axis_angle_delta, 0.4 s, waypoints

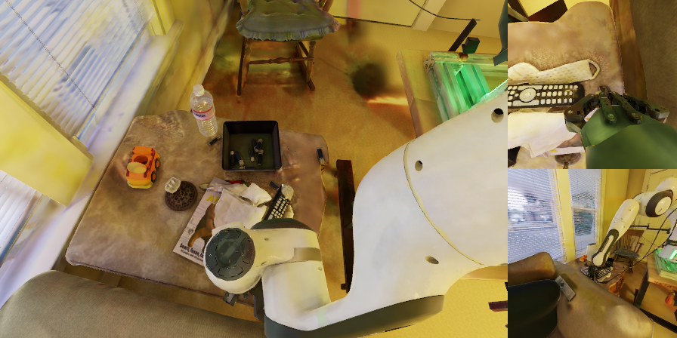R 526 330 17, -2 1 -100, 37 93 0, 9. Camera 496 383 721, 4 -45 -89, -100 -9 0

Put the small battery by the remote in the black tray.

position: -1.1 -0.3 3.5; rotation: -0.52 -0.72 -0.46 1.1; gripper: 0.0
